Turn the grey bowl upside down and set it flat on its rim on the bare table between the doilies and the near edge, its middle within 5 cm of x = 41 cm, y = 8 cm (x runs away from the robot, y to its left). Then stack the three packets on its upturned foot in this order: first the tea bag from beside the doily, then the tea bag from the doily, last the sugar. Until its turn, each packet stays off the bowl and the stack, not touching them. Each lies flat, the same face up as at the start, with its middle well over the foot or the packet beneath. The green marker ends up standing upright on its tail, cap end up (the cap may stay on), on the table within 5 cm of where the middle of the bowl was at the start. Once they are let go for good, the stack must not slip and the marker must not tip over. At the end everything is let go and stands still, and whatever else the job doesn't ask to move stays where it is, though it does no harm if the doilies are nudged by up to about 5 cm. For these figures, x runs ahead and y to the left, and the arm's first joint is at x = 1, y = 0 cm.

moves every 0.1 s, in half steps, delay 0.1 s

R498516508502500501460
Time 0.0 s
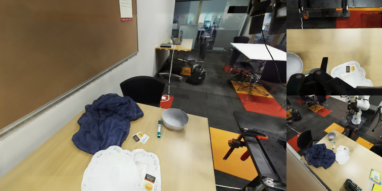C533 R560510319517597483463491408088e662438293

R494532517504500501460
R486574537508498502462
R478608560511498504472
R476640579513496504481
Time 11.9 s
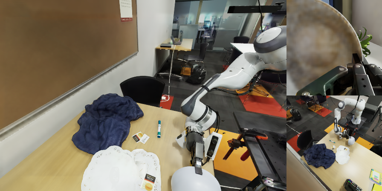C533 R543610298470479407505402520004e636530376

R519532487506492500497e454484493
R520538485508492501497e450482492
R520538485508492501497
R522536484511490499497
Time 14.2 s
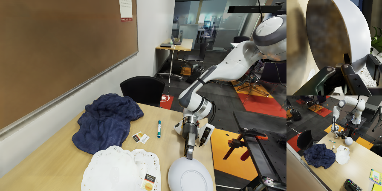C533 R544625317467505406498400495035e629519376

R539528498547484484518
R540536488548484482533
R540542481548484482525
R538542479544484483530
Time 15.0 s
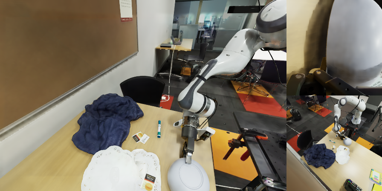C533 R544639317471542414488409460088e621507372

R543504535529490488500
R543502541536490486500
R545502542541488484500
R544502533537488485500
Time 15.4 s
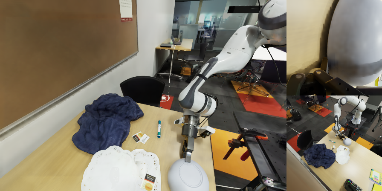C533 R545641322472551418485414452088e620504371

R543480529540488481500
R544460527544490481500
R540458519537490485500
R537458508525490487500
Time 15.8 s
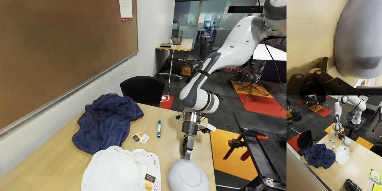C533 R547642327475564428481424438088e617496368

R534466500516490490500e481428462
R530476497509492492500e485448470
R528484497509494492500
R527488496506494494500
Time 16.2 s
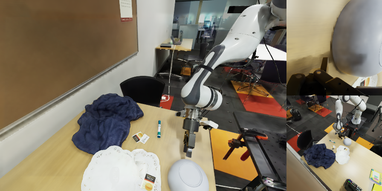C533 R548638328478569431480428433088e616489365

R520486496506494496500
R513486500505496497500
R506490502
R501494503
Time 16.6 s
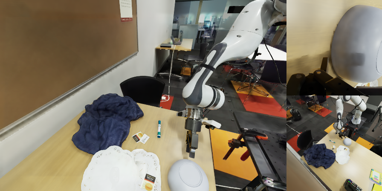C533 R551637328482571432480430431088e614486363

hold
R497504501
R498506499
R496506499
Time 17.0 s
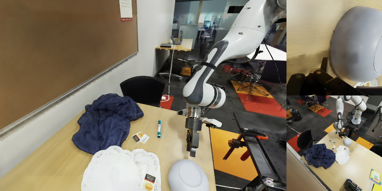C533 R552636328482572433480431430088e614484362

R496506499
R496506499
R496506499
R496506499
R496504501
R495504503
R493502502
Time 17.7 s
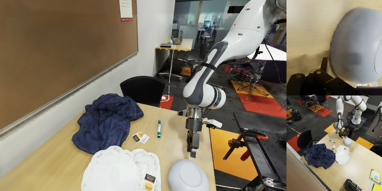C533 R552637327482572433480431431088e614485362

R494500504
R495500503
hold
hold
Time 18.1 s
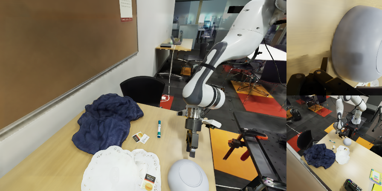C533 R551637328482572433480431431088e614485362

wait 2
R487488506503504497500
R474480515508508494500
R439458539520520485500
R412438557531532476500
R387430575540538469500
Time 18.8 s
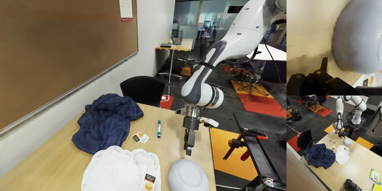C533 R547636332479575437475434430088e612484361

R371428580545540466500
R365448586545542464496
R361472591547544465500
R361500598545544466500
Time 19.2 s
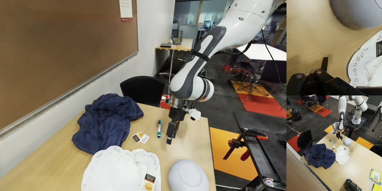C533 R528628343481588457451453426085e601476348

R360520601545542466500
R358536605544542468500
R356550605542542467500
R366562593537536470500
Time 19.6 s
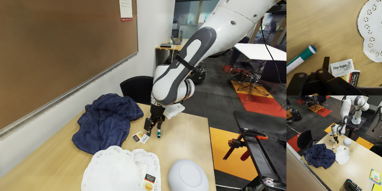C533 R508629357488597480430478432084e586481332

R377572586534532473500
R407580564525522481500
R433582550519514487500
R460570533513508492500
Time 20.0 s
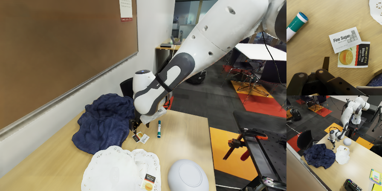C533 R493638366497600495419495442084e575497324

R474552523510504495500
R480524515508502496500
R482504509506502496500
R483490507506502496500
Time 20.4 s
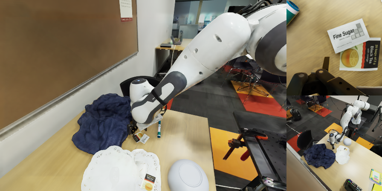C533 R491647369499600497418497443084e572509324

R487486506506502496500
R490486505506500496500
R492490504506500496500
R494492500
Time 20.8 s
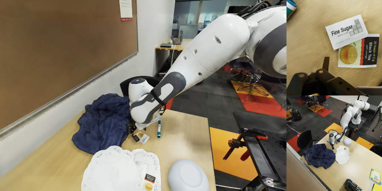C533 R490647370499600498418498444084e572509324

R496496499
hold
hold
hold
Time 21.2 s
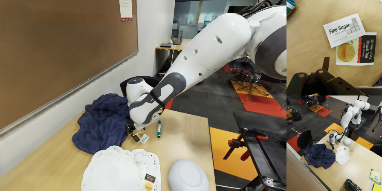C533 R489646369500600500417500444084e572510323

hold
hold
hold
hold
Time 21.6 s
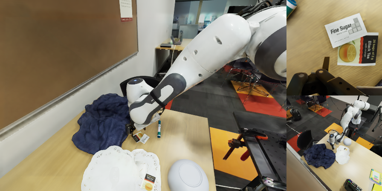C533 R489646370501600500417501444084e572510323

R496504499
R496510501
R494514500
R494518500
R492520499
R492520499
